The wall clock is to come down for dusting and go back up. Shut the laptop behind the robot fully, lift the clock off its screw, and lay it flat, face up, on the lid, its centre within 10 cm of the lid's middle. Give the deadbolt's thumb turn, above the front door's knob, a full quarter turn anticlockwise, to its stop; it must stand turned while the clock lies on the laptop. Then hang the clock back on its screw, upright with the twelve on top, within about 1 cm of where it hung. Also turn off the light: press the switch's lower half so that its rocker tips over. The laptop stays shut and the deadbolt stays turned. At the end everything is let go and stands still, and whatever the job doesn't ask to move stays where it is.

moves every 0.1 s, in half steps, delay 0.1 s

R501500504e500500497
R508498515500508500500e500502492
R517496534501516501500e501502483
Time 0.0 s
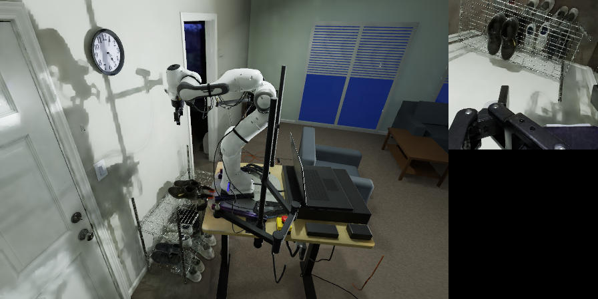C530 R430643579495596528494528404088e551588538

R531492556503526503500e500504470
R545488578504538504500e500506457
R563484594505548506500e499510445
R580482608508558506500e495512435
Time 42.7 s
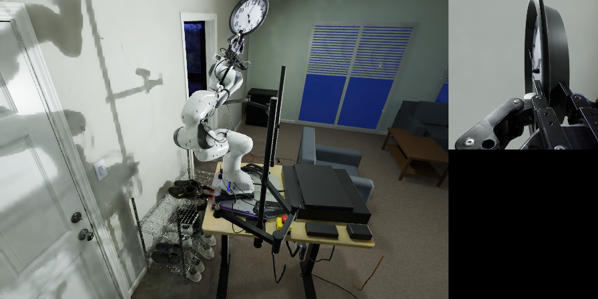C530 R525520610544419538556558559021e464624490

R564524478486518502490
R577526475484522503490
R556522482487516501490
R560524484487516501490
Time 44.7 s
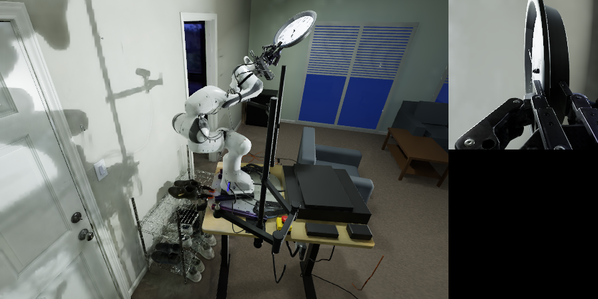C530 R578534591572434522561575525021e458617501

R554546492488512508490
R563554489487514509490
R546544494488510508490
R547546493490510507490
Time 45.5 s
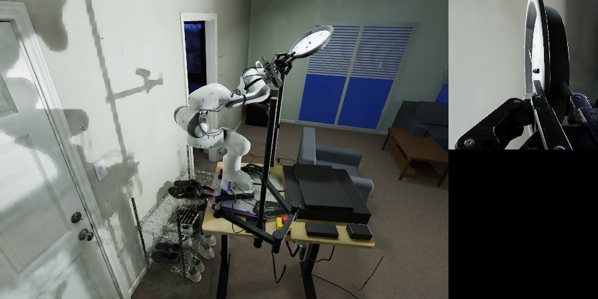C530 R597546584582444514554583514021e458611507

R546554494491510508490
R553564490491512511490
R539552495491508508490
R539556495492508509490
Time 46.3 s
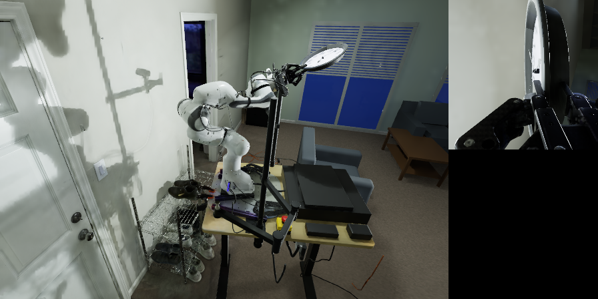C530 R613561578589454505545589506021e460604513

R536564498497508511490
R540574494496510514490
R528560499497506511490
R528564499497506511490
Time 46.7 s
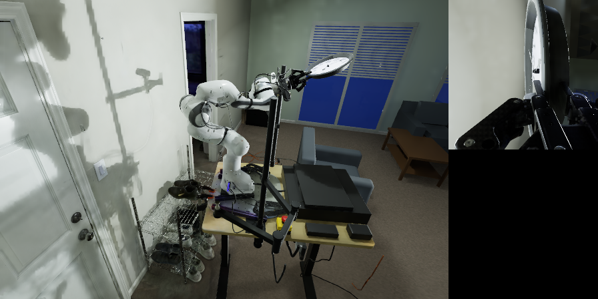C530 R620570576592460501540592503021e462600517

R530568497497508511490
R534578493496510514490
R523562498497506511490
R523566498497506511490
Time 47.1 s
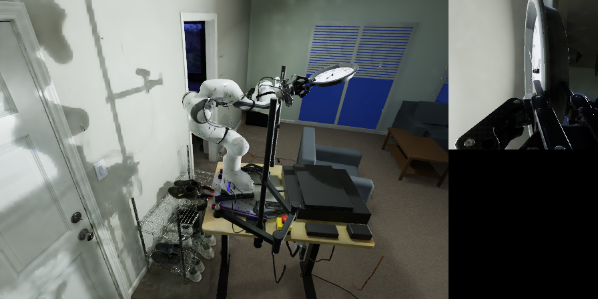C530 R626580573594466496534594500021e465597520

R521568497498506513490
R526578493499508514490
R517562501498506510490
R517566501498506510490
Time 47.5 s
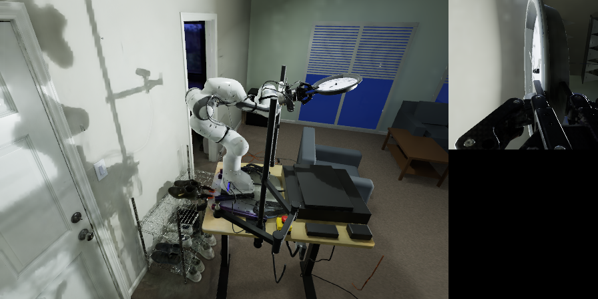C530 R632590570596473491527596499021e468594522

R517570501498506513490e526486496
R520582495499508514490e531484496
R511562501499504511490
R510566505499504511490
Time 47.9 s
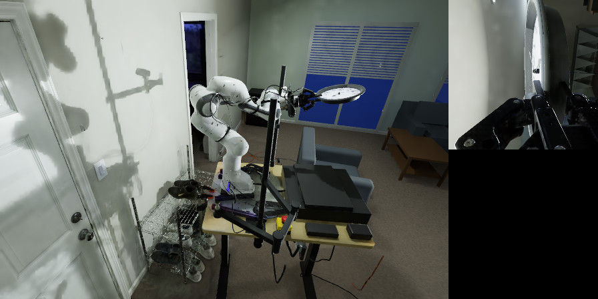C530 R636600566597479485521598499021e473590524

R509570508499504511490
R510582505499506514490
R507564510498502510490
R505568509499502511490
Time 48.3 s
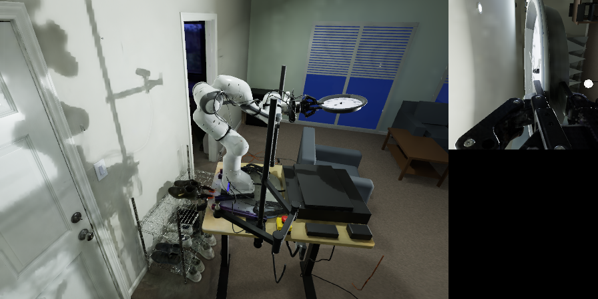C530 R640611563597486479514599499021e477588526

R505570506501504510490
R504582502504506513490
R500564508502502509490
R500568508504502510490
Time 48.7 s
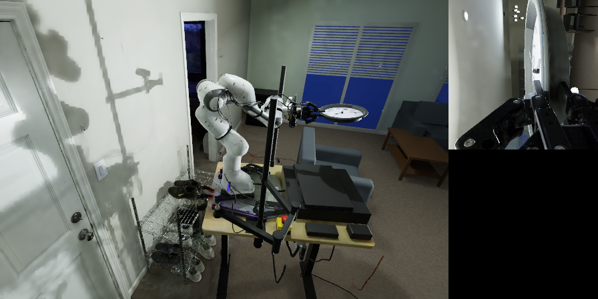C530 R643623560596494474506600498021e482585529

R498572507505504509490
R499584501505506512490
R495564510504502507490
R494568508504502507490
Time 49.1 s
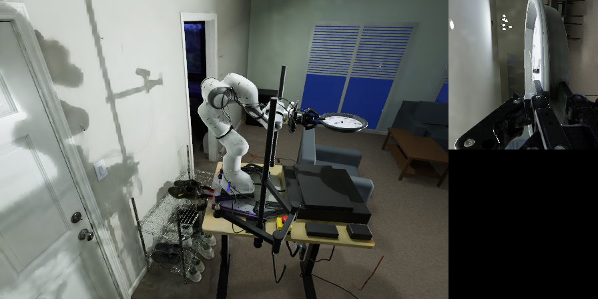C530 R644633557595500469500600500021e487583531

R493572507505504509490
R490584501507506510490
R490564507505502509490
R488568508505502509490
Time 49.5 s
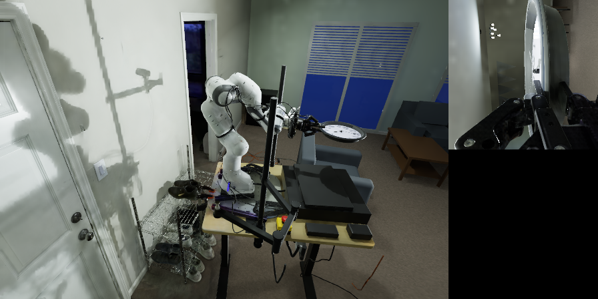C530 R645645554593507464493600503021e493580534

R487570506505504509490
R484582503507506510490
R484562509505504506490
R483568508505504506490
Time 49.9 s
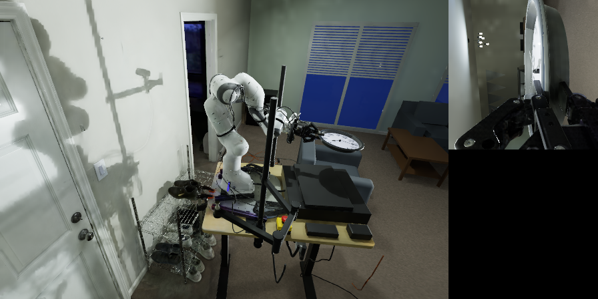C530 R644655551591513460488599505021e498579536

R481570506507504507490
R477582504507506510490
R478562509504502507490
R477564507504504507490
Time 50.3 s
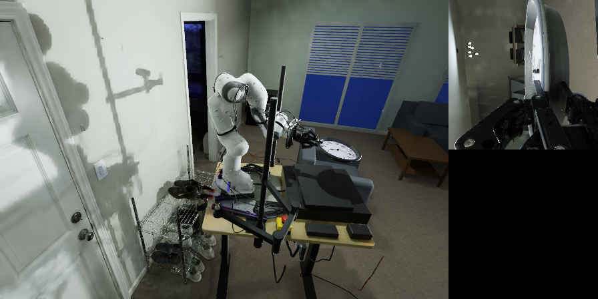C530 R643666548587519455483598509021e504578539

R475564509505504506490
R474566507507504507490
R477556510505502506490
R478546512504502504490
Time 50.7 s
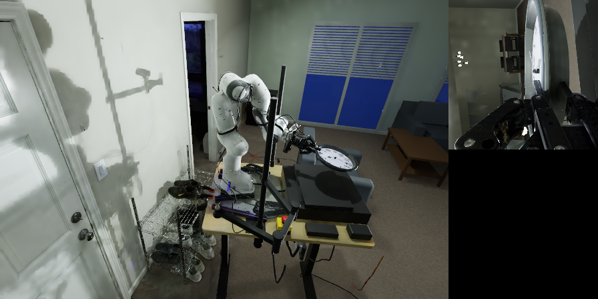C530 R641676545584525452478597512021e510577542

R478538514
R479530516503500500490
R481526517503500500490
R482520519
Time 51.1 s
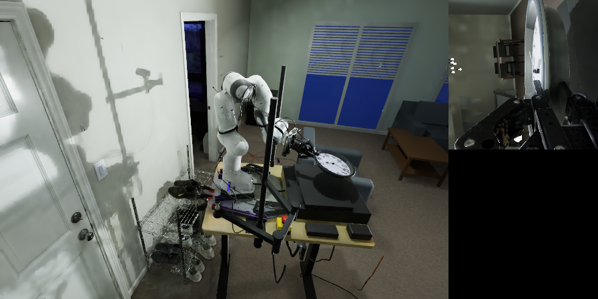C530 R640683543582528449476596514021e514577544

R483514520503498500490
R485512522
R485510522
R485510522503496500490
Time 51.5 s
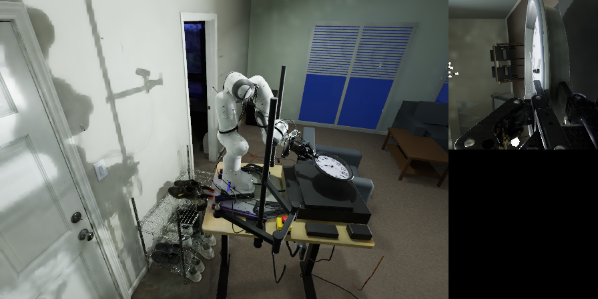C530 R639687542580530448475595516021e516577545

R485508522
R486504523
R486500526
R487496528
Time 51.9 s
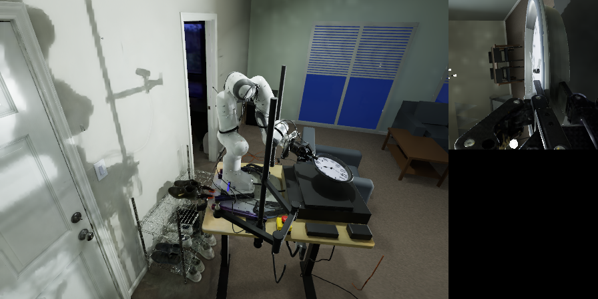C530 R638688541579530447474595516021e517578545

R487496528
R487494528
R487494528
R487494525
R488494513
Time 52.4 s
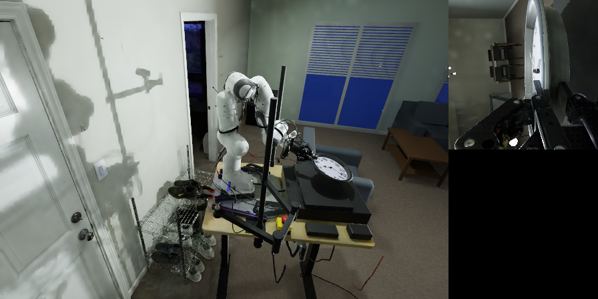C530 R638689544580531449474595516021e517578545

R490492504
R492490497
R496492496
R497494497
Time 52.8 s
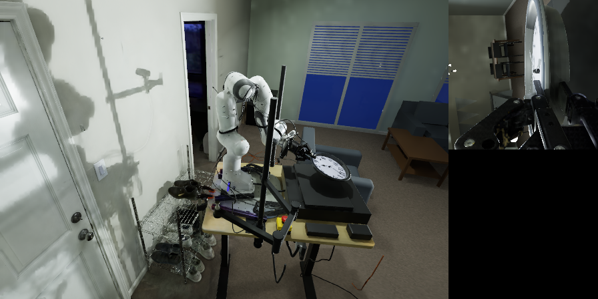C530 R637688545581530450474595516021e516577545

hold
hold
hold
R503502500
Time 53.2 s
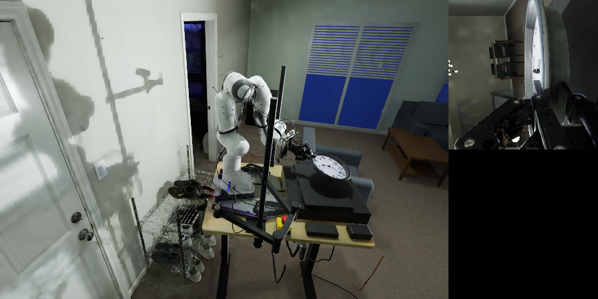C530 R636688545581530450475595516021e516577544

R503502500
R503502500
R503502500
R503502500
R503502500
R503502500
R503510500
R503520500
R501542501497500500490
R501562504
R501578507499500496490
R504588513499498493490
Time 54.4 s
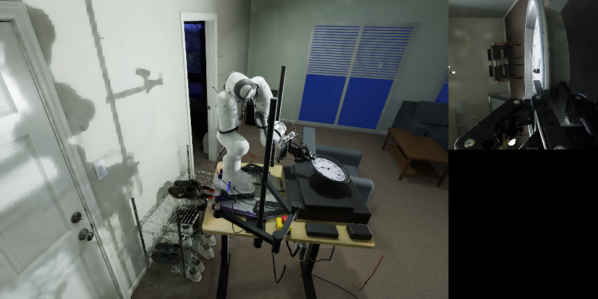C530 R635692544580530448473595515021e519578547

R508584515500498492490
R510576515500498492490
R513562515502498493490
R512552513504496496490
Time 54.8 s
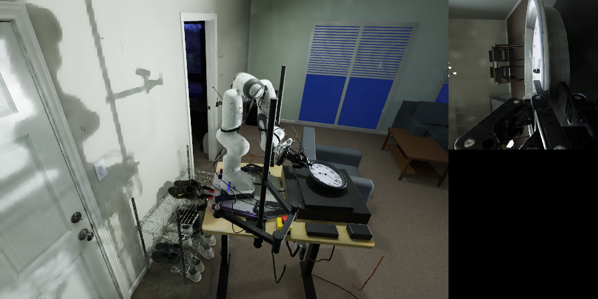C530 R634703544580528447474596513021e529580554

R509546513510496502490
R505540512514498506490
R501540513516498512490
R495548512519498518490
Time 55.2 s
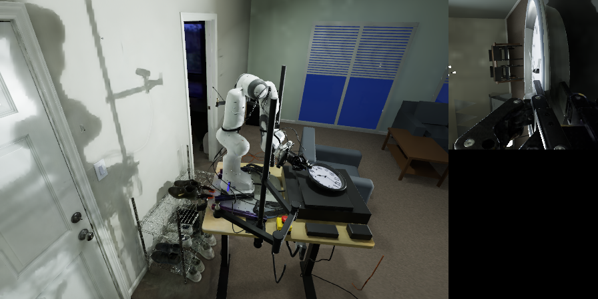C530 R635707545580528448475596513021e534581557

R492550509519498521490
R490554507519498521490
R486556505517498522490
R483558502517498525490
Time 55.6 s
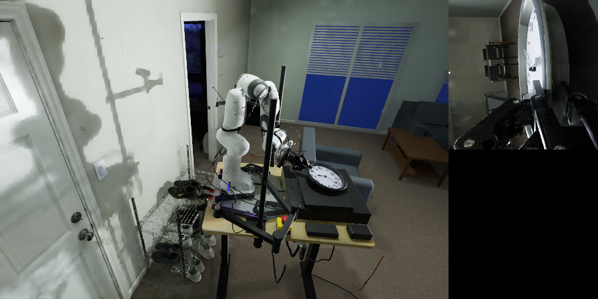C530 R636708547580533449472594517022e534581557

R484554501516500524490
R483552499514500522490
R485550498513500521490
R483548496512500519490
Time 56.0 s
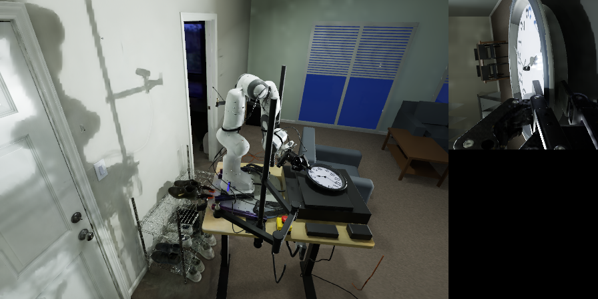C530 R635711548578538451468593520023e534581556

R483544496510500518490
R483542496509500516490
R485542495509500516490
R485540495509500516490
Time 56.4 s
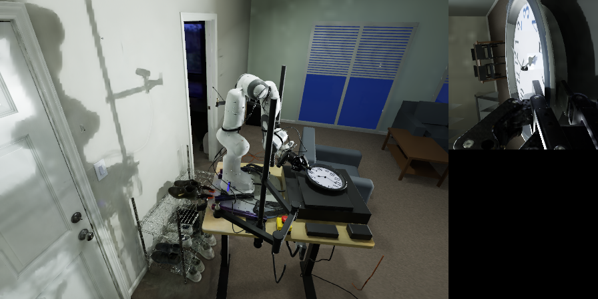C530 R635712548578539451467592521023e535581556

R485540495509500516490
R486536496508500515490
R490530498505500509490
R494520503503498506490
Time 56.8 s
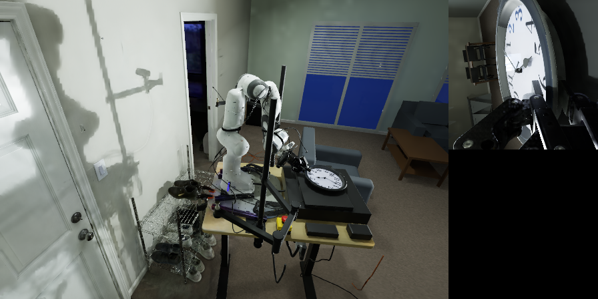C530 R634715547575545452462589524024e535581556

R497514505
R500508508
R501502507
R501500507
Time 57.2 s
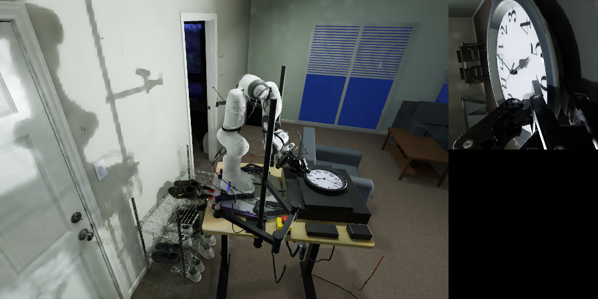C530 R633717546575546452460589524024e536582556

R503496506
R503496506
R503494506
R503494506
R503494506
R503494506
R503494506
R503494506
R501494504
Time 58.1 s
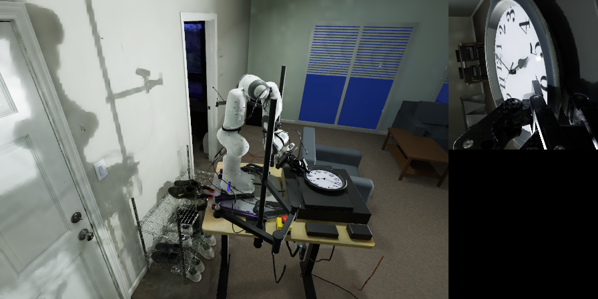C530 R633717547575547453460588524024e536582556

R501494501
R500494500
R501494499
R501494499
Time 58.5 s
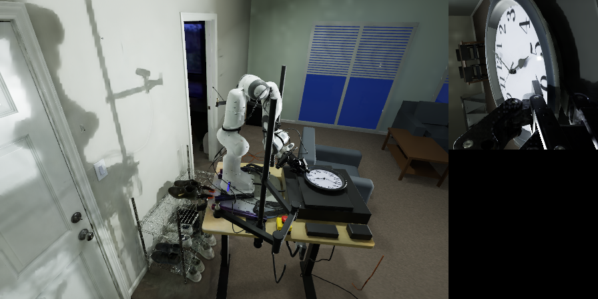C530 R633717548575547453460588524024e536582556

R500494497
R500494497499500499514
R500496497499500499510
R500496497499500499510
R500496497
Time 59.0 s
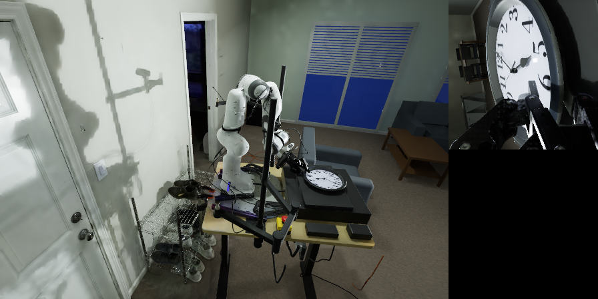C530 R633717548575546453460589524032e536582556

R499498496
R497498494
R497498494
R497498494
R497498494
R497498497
R497498497
R496498498
R492498500
R484498503
R480498507
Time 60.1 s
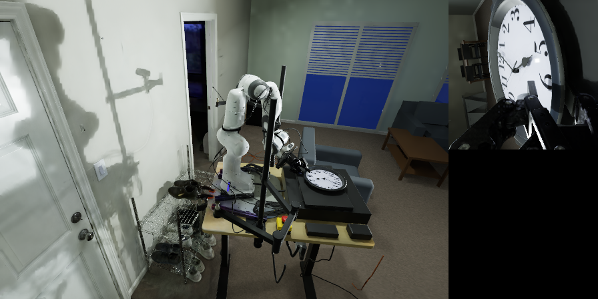C530 R633717547576545453461589523033e536582556

R471500513
R464500519
R456492520503504503500
R452482521504506502500
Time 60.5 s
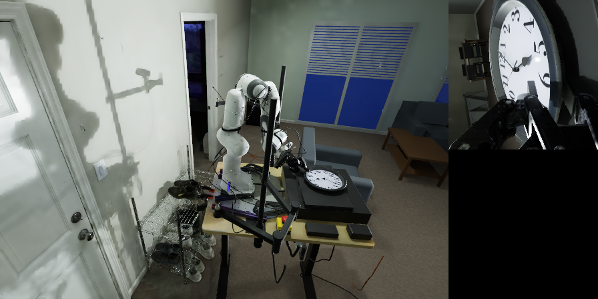C530 R631716548576545453461589523033e533581555

R454456520510510505500
R455434516512512508500
R461404513519518512500
R462384515527520516500
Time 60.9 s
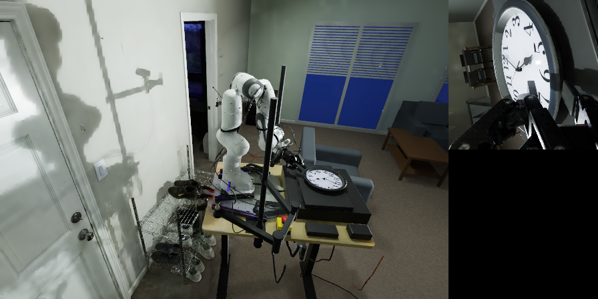C530 R626710550573547451464588529033e525579551

R458372525536520516500
R452366530542518517500
R437374540546516518500
R426380550546512518500
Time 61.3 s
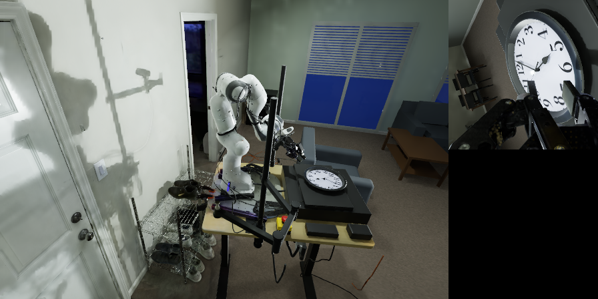C530 R621691552563558448465581547033e504579538

R413392562541508519500
R404400567536508519500
R394412573533506519500
R389420577531504520500
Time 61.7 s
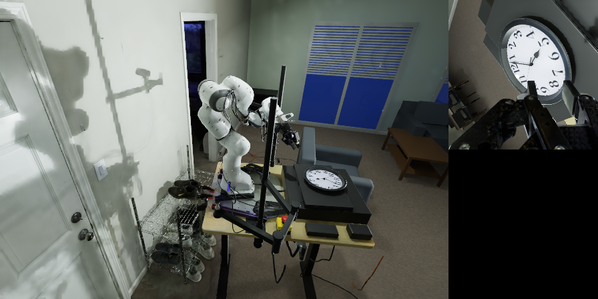C530 R610675559554572456466567566033e484586523

R398430572527500519500
R411436566524498518500
R422442559520498517500
R425448557520496517500
